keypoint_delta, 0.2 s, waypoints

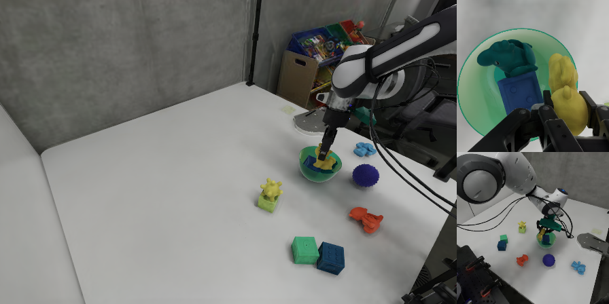R 334 509 569, -11 96 -25, -48 -28 -84, 34. Camera 639, 1 66 75, 100 -1 0

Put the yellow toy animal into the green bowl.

R500512505482491477515510533
